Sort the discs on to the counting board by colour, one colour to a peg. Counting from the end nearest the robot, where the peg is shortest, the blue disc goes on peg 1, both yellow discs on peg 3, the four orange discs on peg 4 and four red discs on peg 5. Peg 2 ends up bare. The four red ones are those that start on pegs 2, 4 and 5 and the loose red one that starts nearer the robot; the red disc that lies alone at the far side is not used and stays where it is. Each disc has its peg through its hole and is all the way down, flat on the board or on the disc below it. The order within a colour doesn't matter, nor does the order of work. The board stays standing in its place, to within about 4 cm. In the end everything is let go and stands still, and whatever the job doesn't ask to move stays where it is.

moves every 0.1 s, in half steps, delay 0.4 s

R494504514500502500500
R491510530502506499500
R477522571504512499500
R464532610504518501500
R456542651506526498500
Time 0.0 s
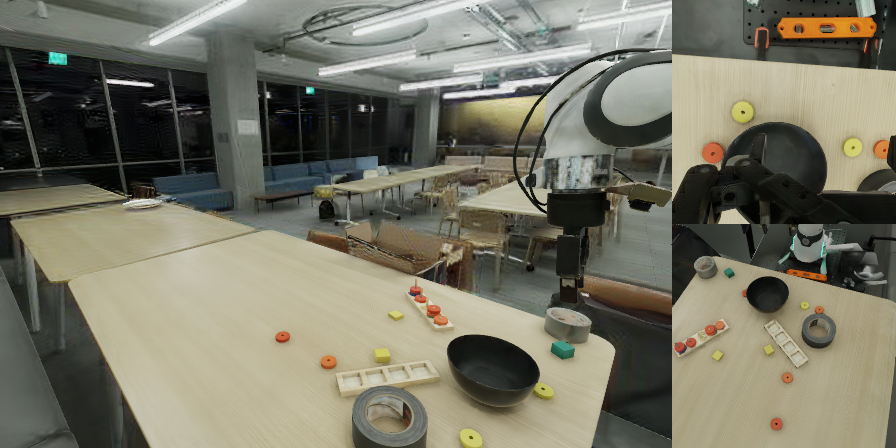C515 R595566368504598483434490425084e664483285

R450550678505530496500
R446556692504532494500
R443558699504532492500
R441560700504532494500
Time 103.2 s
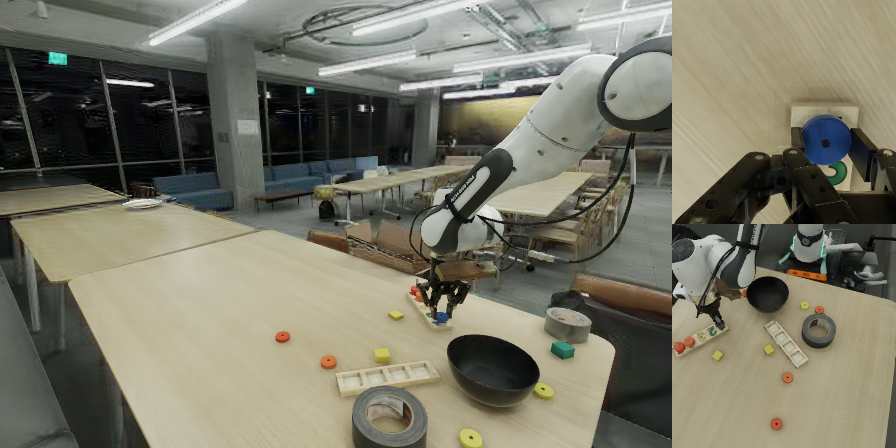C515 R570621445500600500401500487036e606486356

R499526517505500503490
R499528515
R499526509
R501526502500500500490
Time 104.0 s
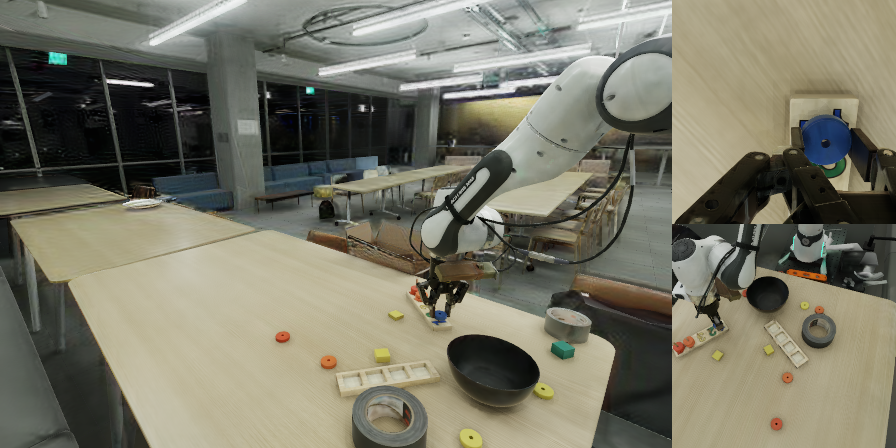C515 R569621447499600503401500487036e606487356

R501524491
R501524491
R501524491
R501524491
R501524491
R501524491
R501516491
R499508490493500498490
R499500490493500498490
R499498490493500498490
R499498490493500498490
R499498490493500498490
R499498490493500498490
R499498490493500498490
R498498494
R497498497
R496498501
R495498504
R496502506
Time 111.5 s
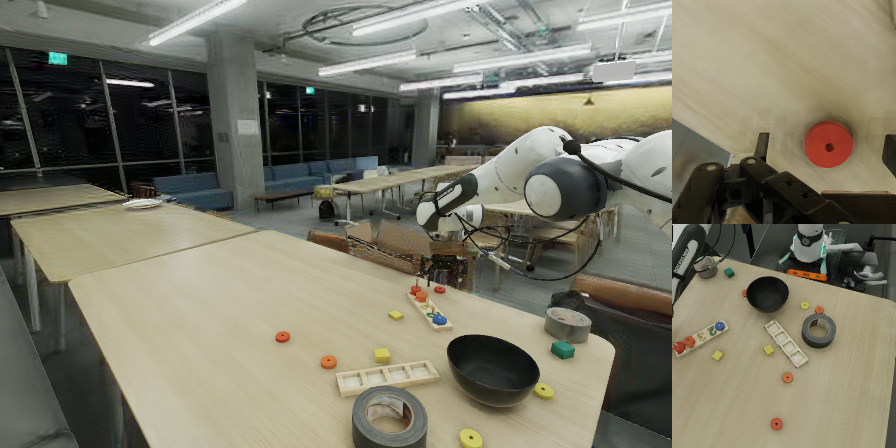C515 R585626495499600498401500517079e606519384

R494494514506506498500
R494494514506506498500
R495496512506506498500
R495496512504506499500
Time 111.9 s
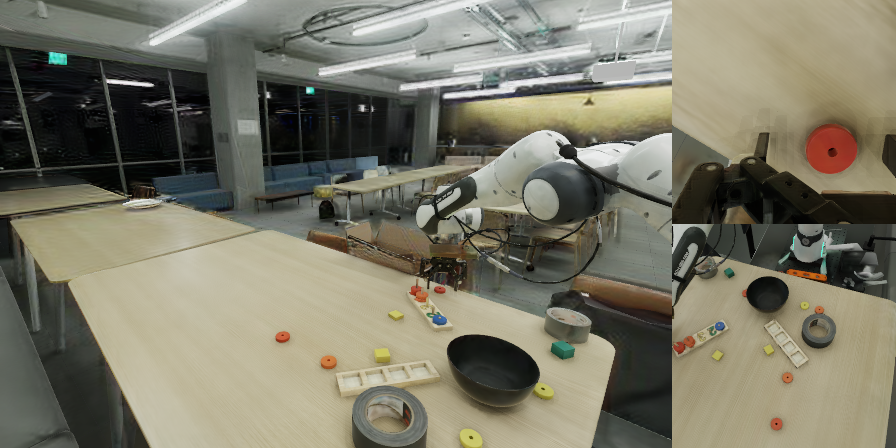C515 R585628495499600498402500517079e606521385

R498498507
R497500505
hold
hold
hold
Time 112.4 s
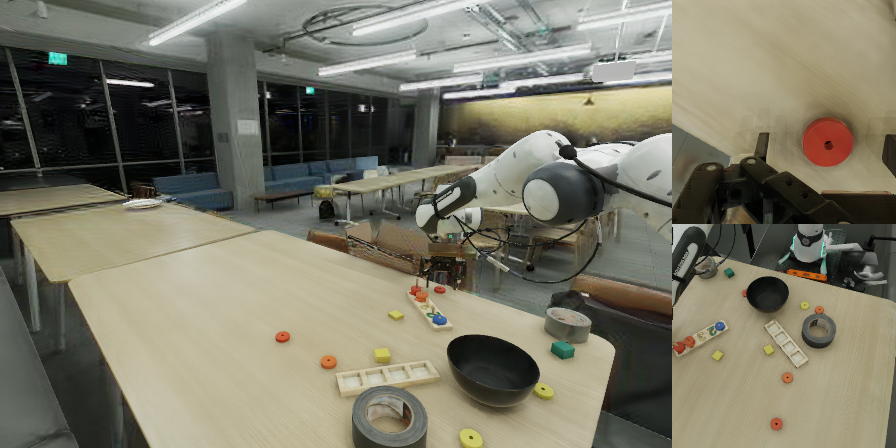C515 R585627497499600499402499520079e606521385

hold
R504498499
R504498499
R504498499
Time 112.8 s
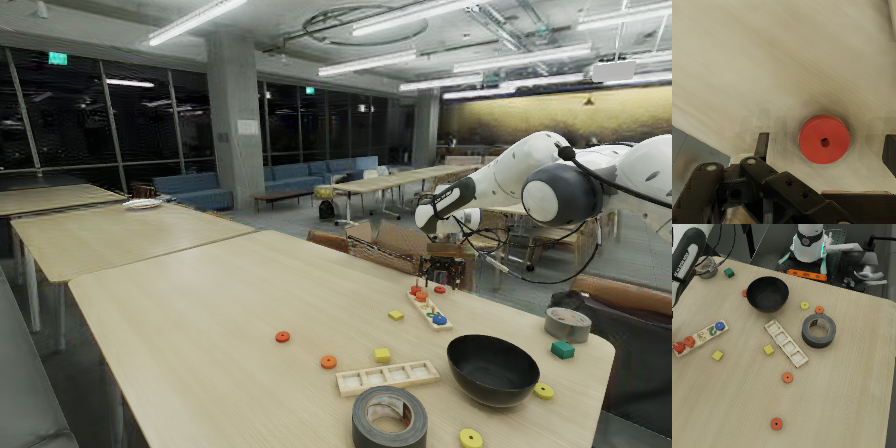C515 R584627497499600500402499521079e606521385

R504498499
R504498499
R504498499
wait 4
R501500497500500500460
R501500497500500500460
R501500497500500500460
R501500497500500500460
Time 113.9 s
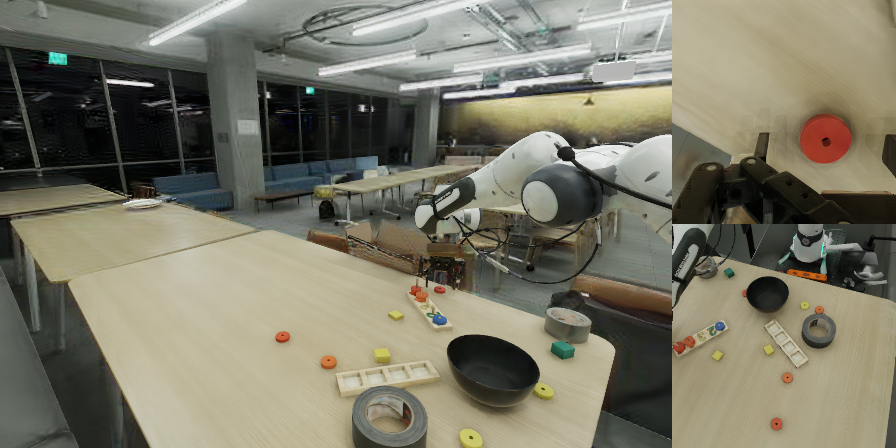C515 R585627497500600500402500520079e606521385

R499500498500500500463
R499500498500500500471
R499500498500500500481
R501500497500500500484
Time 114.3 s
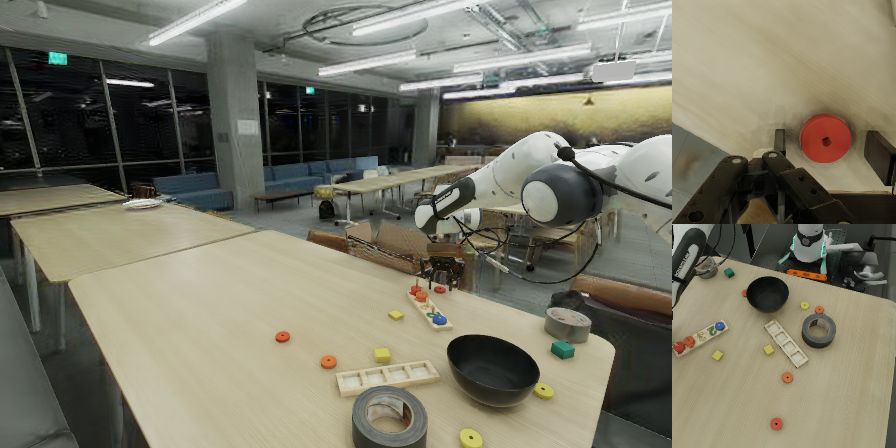C515 R585627497500600500402500520053e606521385

R501500497500500500484
R501500497500500500484
hold
hold
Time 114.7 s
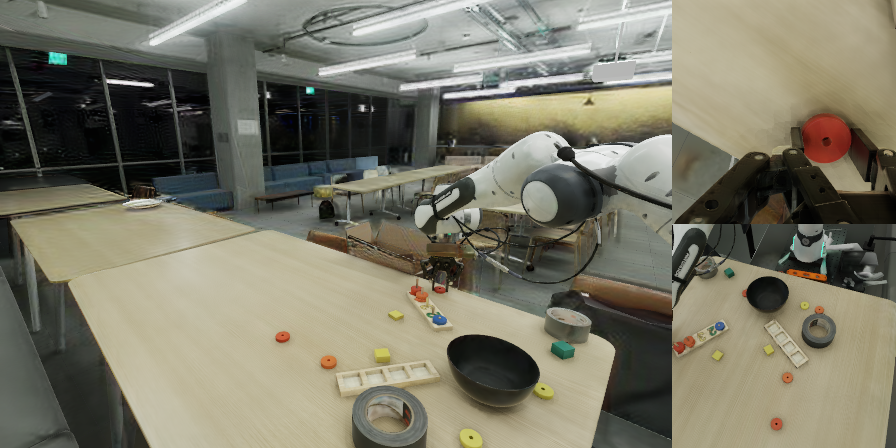C515 R585627497500600500402500520036e606521385

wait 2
R501484497
R501468497
R497426497500492500490
R491390492498482501490
R469374476496472501490
R449370460494464500490
R423408443494460500490
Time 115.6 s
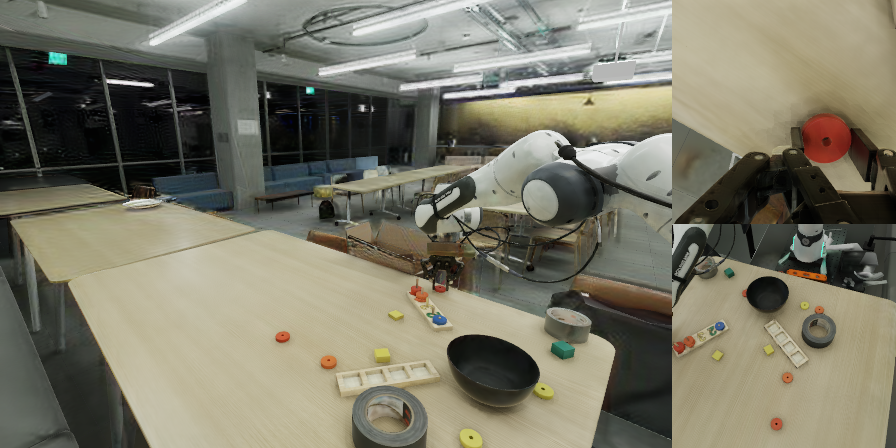C515 R585625498500600501402500520036e606520385

R404448430494458500490
R409488433492462501490
R423512439492468501490
R451524459494474500490
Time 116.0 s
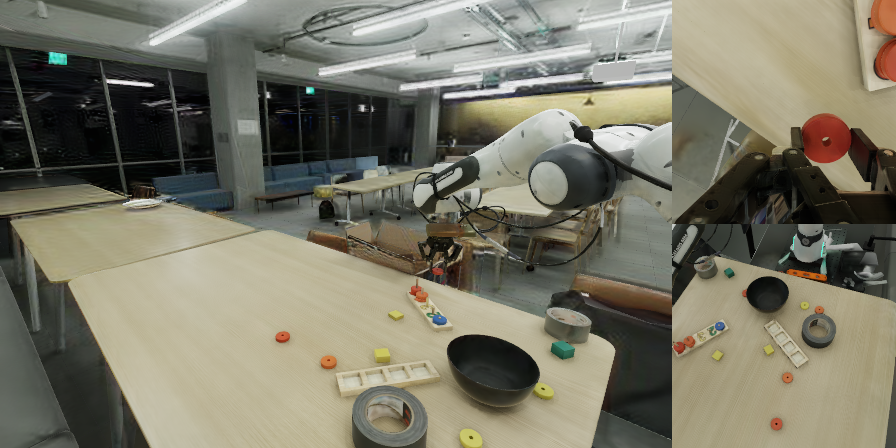C515 R580608497500600503400500509036e605513381

R473528475496478501490
R488524489499484503490
R496522499499488504490
R499512503499492504490
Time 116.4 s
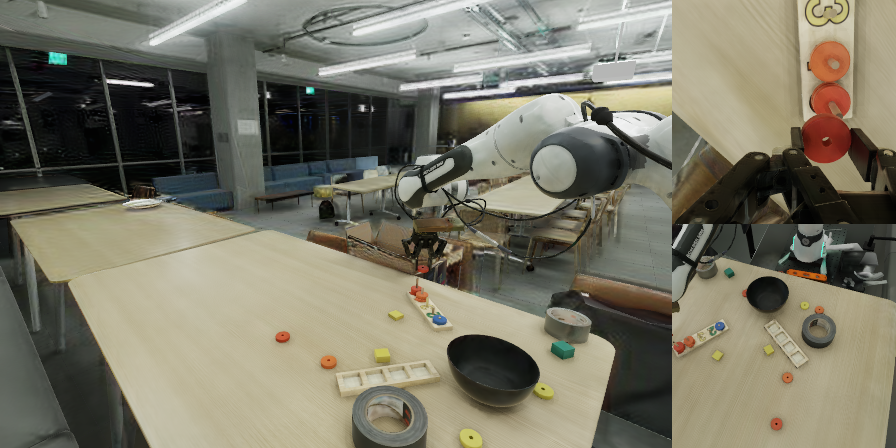C515 R566605488501600501400501494036e602508376

R496506506499492504490
R494502506499494504490
R494500506499494504490
R494500506499494504490
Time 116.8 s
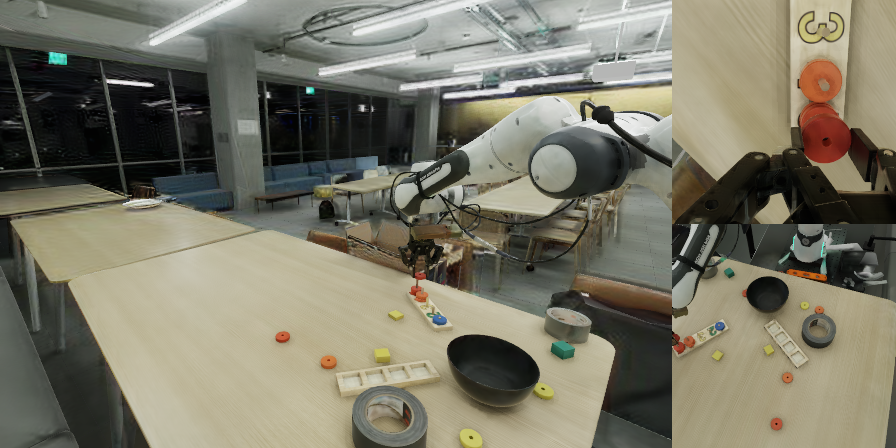C515 R564609486501600500401501488036e601508376

R494500506499494504490
R494500508499496504490
R496498508
R498498507
R496498506
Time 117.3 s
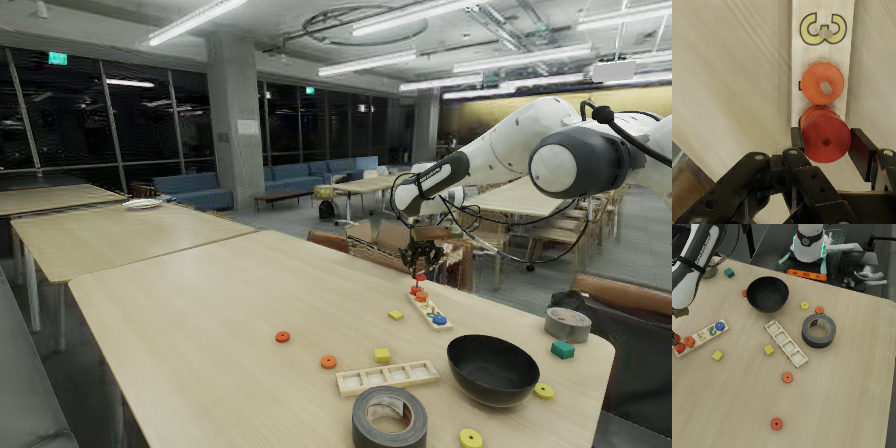C515 R564610485501600500401501487036e601508376

R495498504
R495500504
R496502501
R498504501
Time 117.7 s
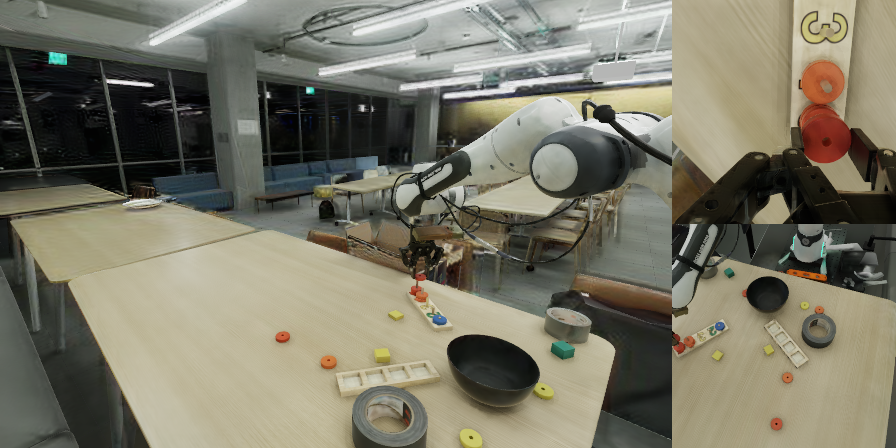C515 R564610486500600500401500486036e601509376

R498504501
hold
hold
hold
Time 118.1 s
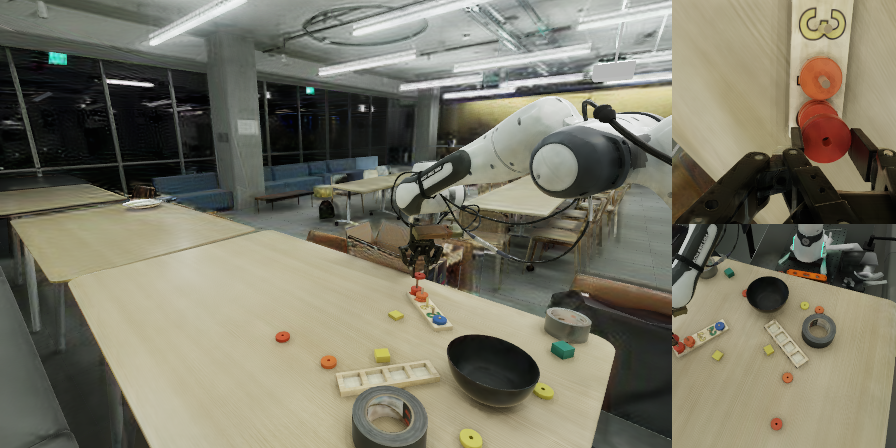C515 R564609486500600500401500485036e602509376

hold
R503498497
R503498497
R503498497
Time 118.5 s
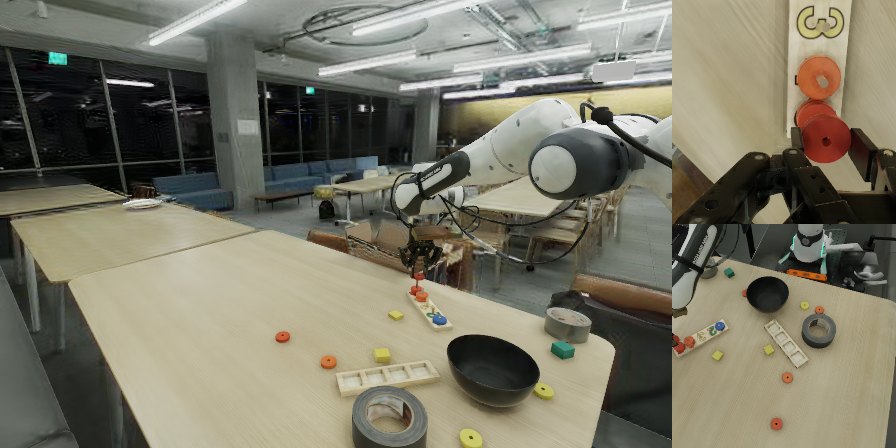C515 R563610486499600500401499486036e601509377

R503498497
R503498497
hold
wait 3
R498500501
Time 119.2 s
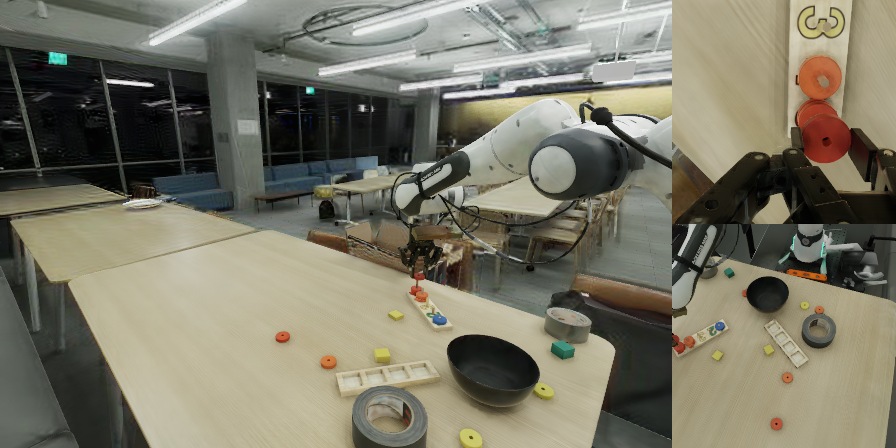C515 R564610486499600500401499486036e601509377

R497502503502498499490
R497502503
R499504503
R499508503
R499512503
R499516503
R499518503
R497520505
R498518507
R497520509504500501490
R497520509
R495522512506500500490
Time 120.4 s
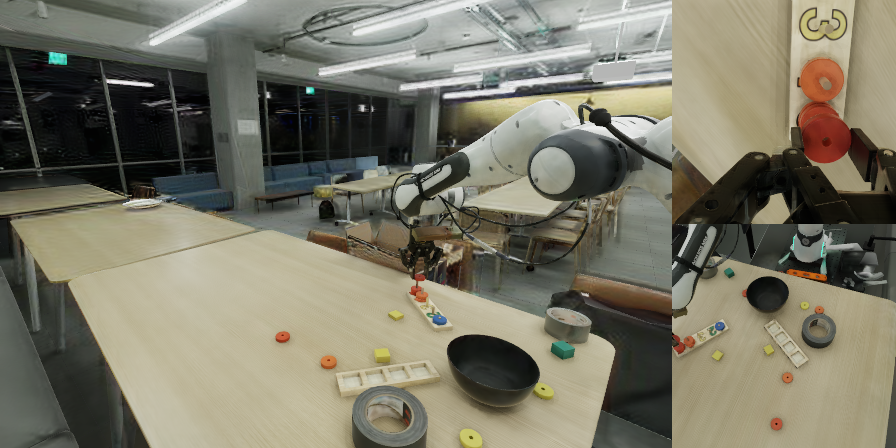C515 R564611486500600499401500486036e601510377

R495522516507500502490
R495524518509500501490
R494524521509500501490
R494524521511500501490
R494526521511500501490
R494526521511500501490
R494528521509500501490
R496532514506500500490
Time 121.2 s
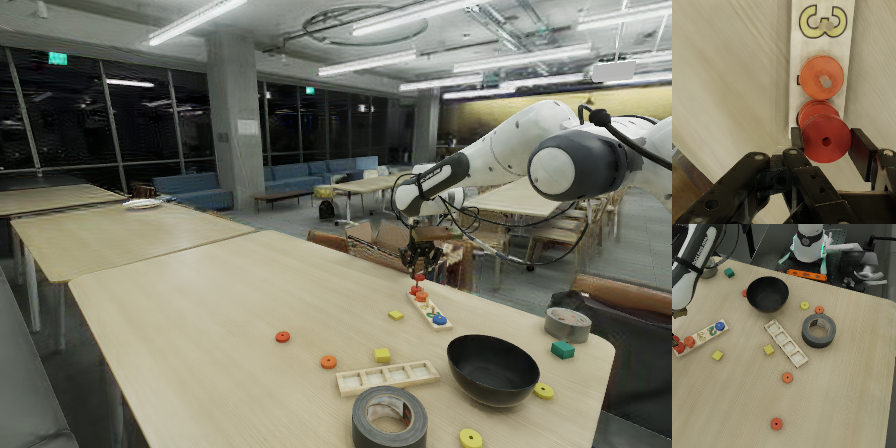C515 R564611487499600500401499486036e601510377

R496534508
R497530505504500501490
R496528501503500501490
R496528499
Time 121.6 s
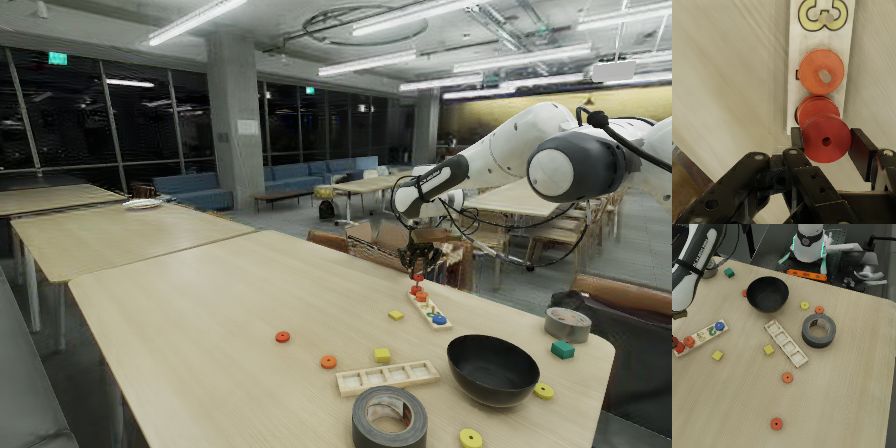C515 R563612488499600502401499486036e601511377

R497528497502500499490
R496522499
R496518501
R494512502
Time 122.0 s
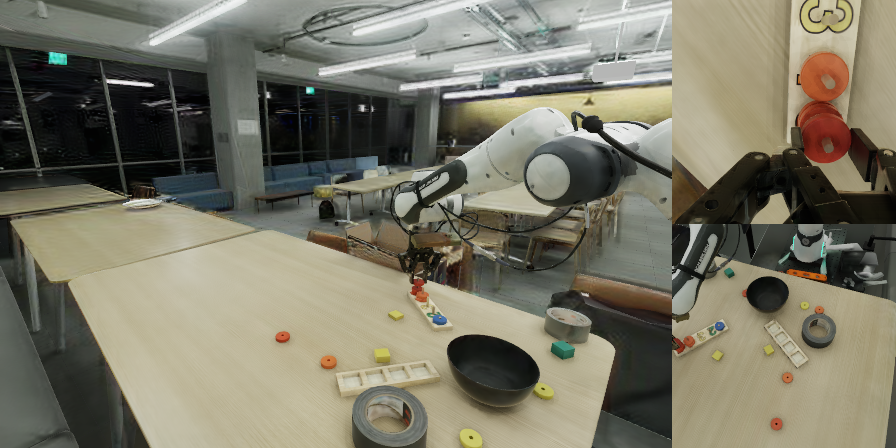C515 R564616487500600501401500486036e601512378

R495508504
R493508504
R493508504
R495508504
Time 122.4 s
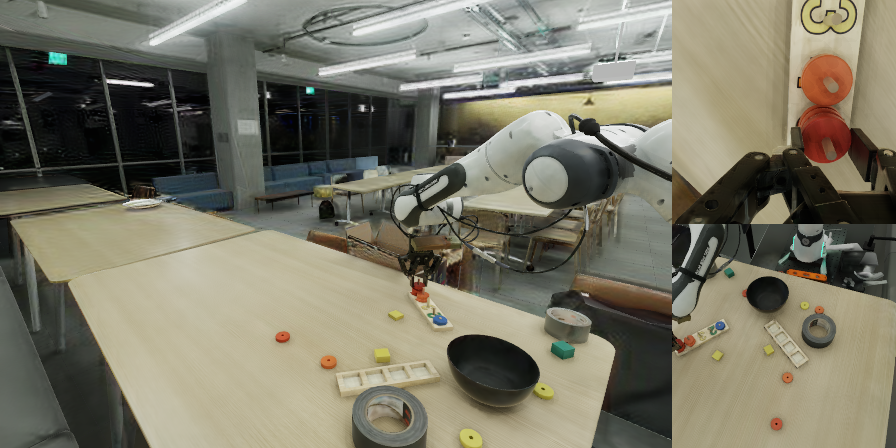C515 R564618487500600500401500486036e600513379

R496506501
R498504501
hold
hold
hold
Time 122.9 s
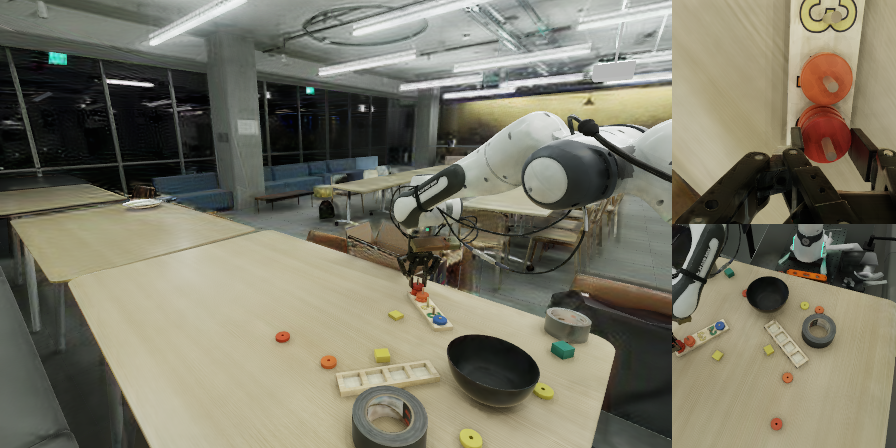C515 R563618487500600501401500486036e600513379

R503502497
R503500497500500500520
R503500497500500500520
R503486497500500500520
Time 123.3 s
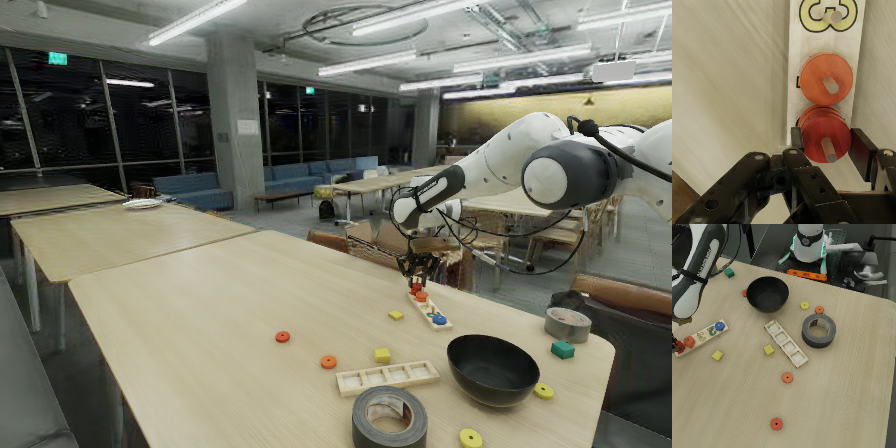C515 R563619488500600502401500485036e600513379

R501468497498500501512
R499438498
R501412497
R492408482
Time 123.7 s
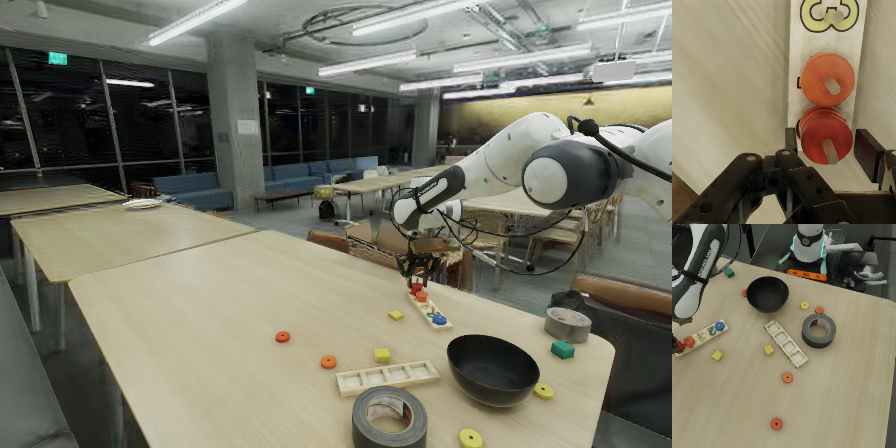C515 R563619488500600502401500486048e600513378

R484416465
R456436430494500496500
R436456399494502496500
R416472370494502494500
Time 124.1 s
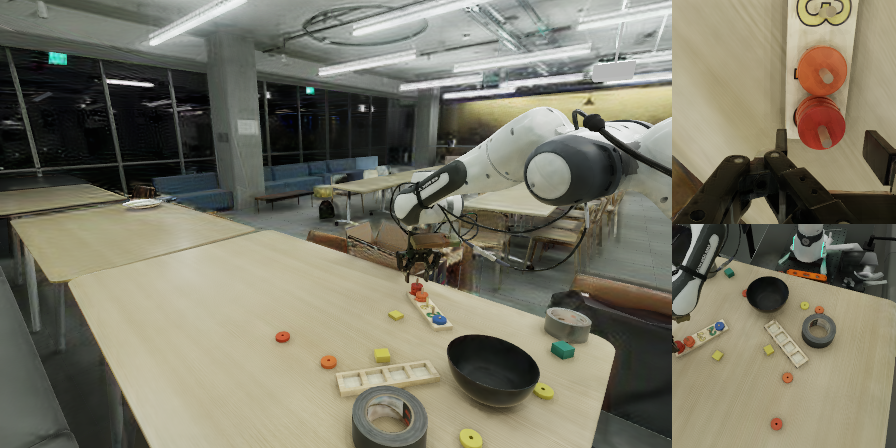C515 R562614489498600504401499486056e600511377

R407480356494502494500
R405482354
R406484358
R409484361
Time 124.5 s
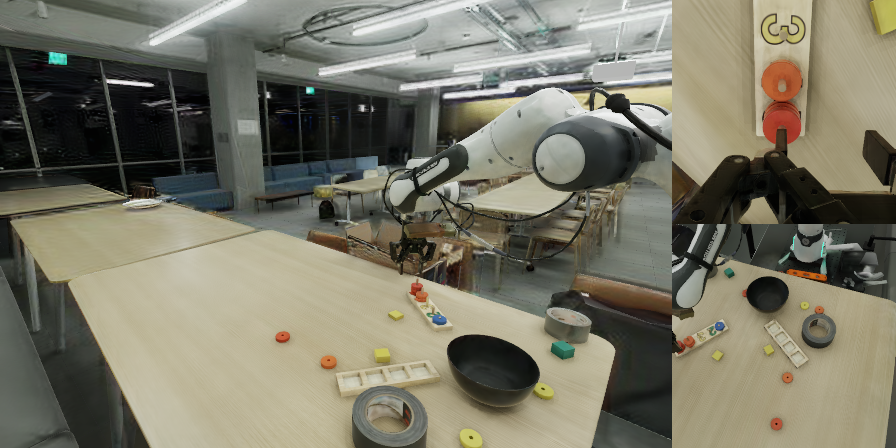C515 R554606481497600503401498485056e599505372

R410484363
R410484365
R409484368
R408484370
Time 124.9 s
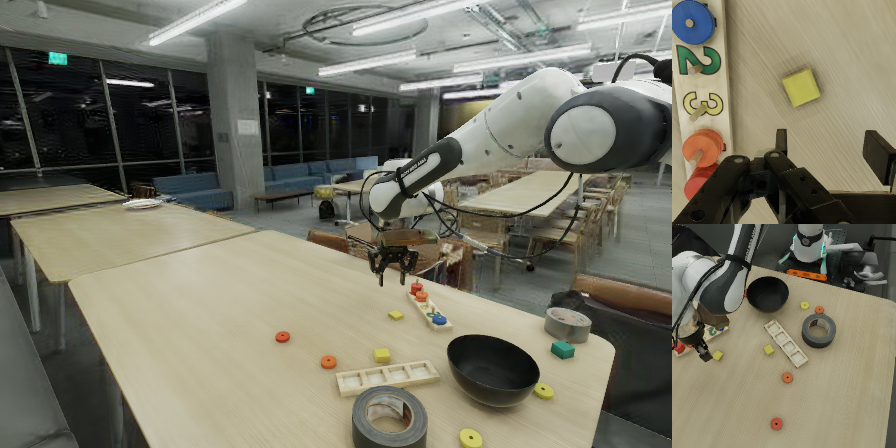C515 R536605460499600500401499485056e595498362

R406484373
R406492377
R407500381
R423524405
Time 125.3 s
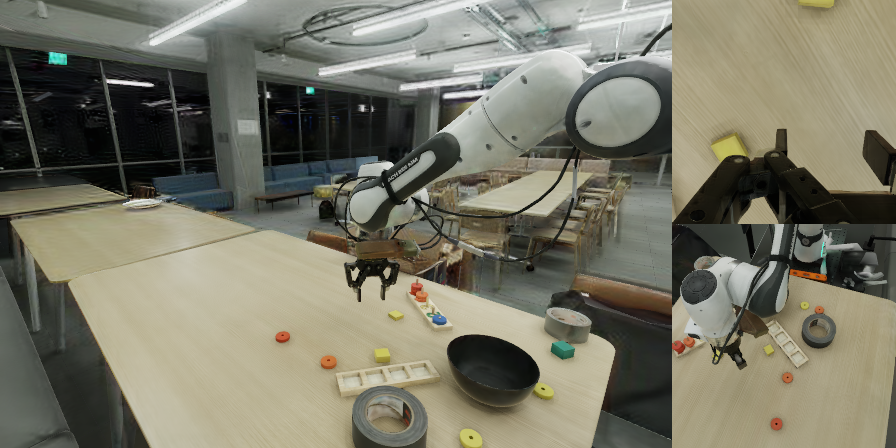C515 R519605438499600500401499485056e591493353

R439544427
R462556462
R477564487
R489556504501504497500
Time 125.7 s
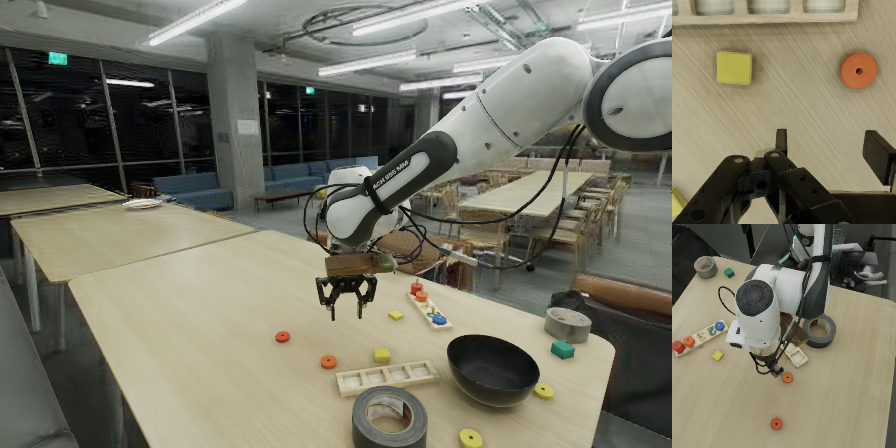C515 R503606417499600499401499485056e588492347

R494546513
R494532513
R492522513
R492510513
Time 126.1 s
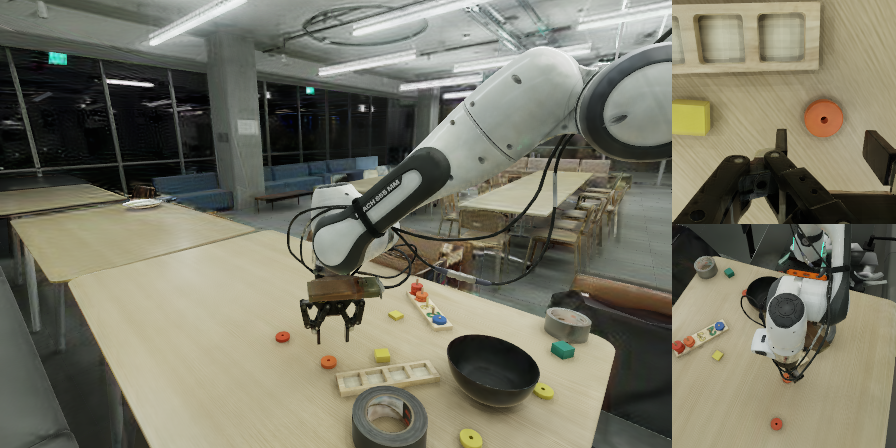C515 R497614408499600499401499485056e584494345

R492504513
R492498513
R491496511
R491496511
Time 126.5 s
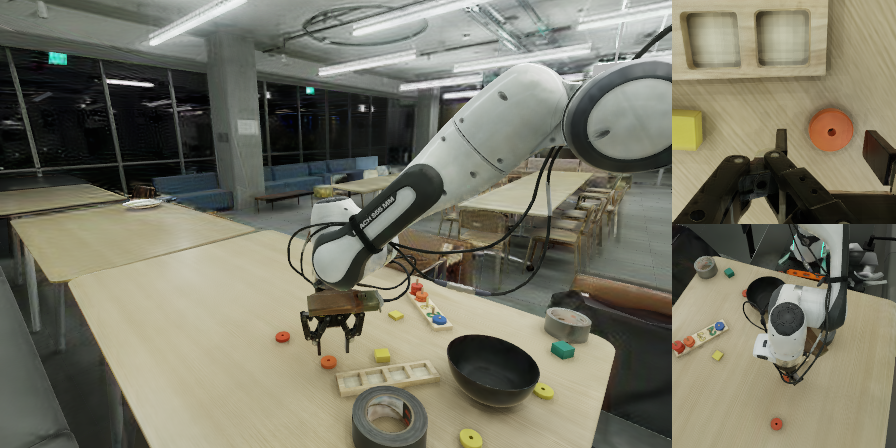C515 R497620408500600500401500485056e582496346

R491496511
R491496511
R493498511
R497500509
R499502504
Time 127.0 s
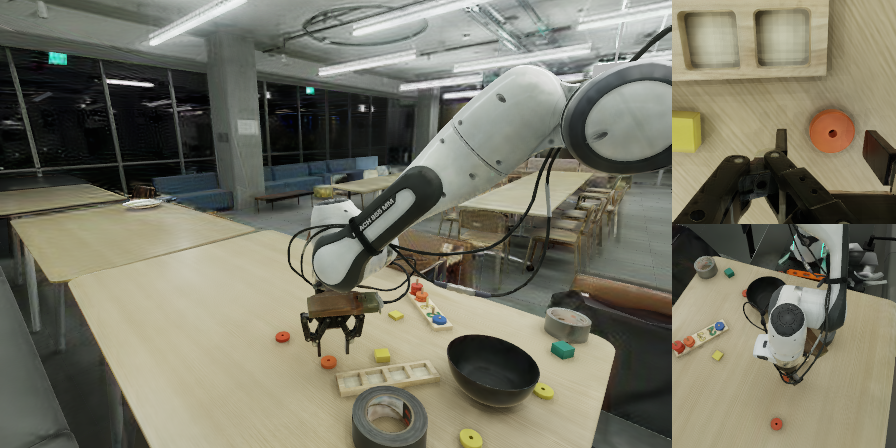C515 R497621408500600500401500486056e581497346

hold
hold
R503498497
R503498497
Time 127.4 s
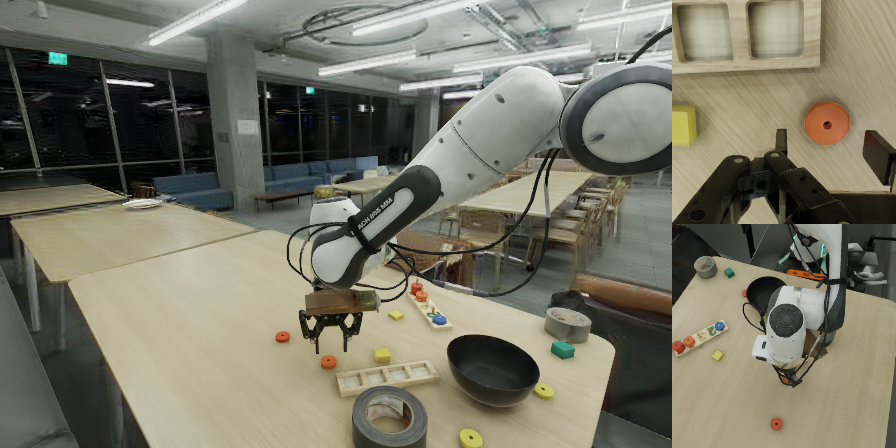C515 R496620410499600500401499487056e581497346

R504496499
R504498499
hold
hold
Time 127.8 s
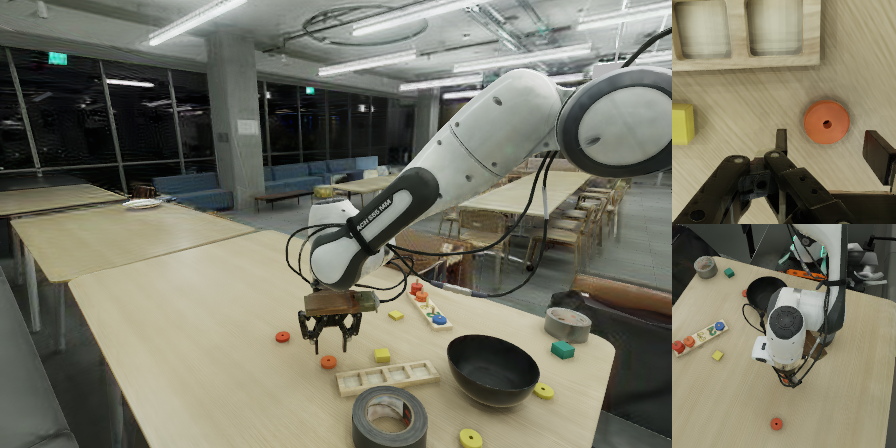C515 R496621410499600500401499486056e581498347

R499510498
R496520495
R494530494
R491536492
R490534495
R487530498
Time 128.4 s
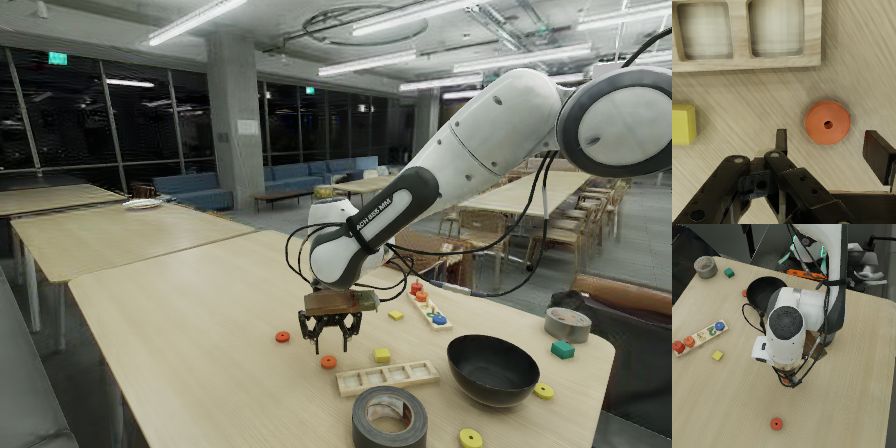C515 R496621409500600500401500486056e581498347

R484520503
R485512505504500505500
R485506505504500505500
R485504505504500505500
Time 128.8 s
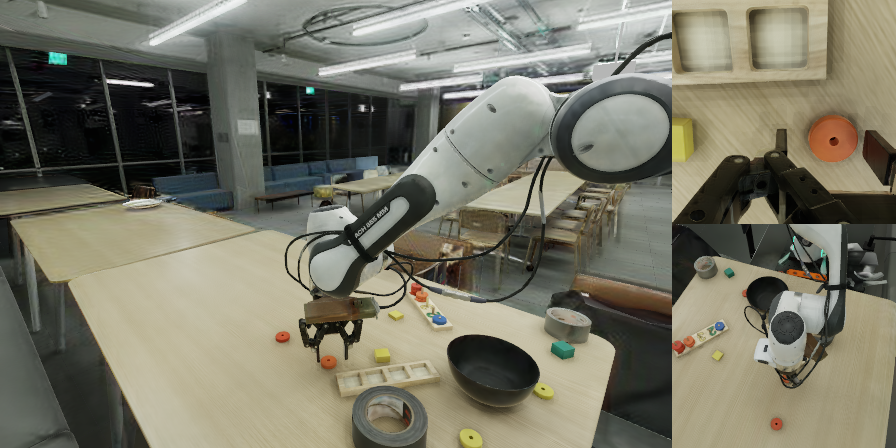C515 R497625408502600498401502486056e580499347

R485504505504500505500
R487506504504500505500
R489506504
R492506502
